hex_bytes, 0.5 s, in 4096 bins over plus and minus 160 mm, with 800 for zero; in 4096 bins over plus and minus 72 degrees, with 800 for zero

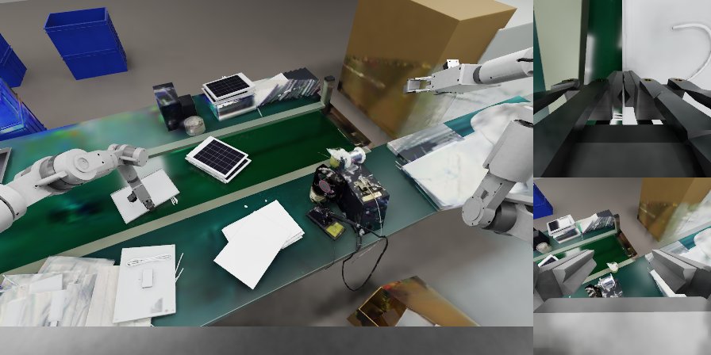R 439 400 648, -2 65 76, 100 3 -1, 74. L -494 924 593, -4 100 5, -63 -6 77, 2. Base. Camera 941, 0 77 63, 100 0 0

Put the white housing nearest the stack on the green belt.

8237FB7DC8007FC8010008117F88697FF8037F8BA6800800800
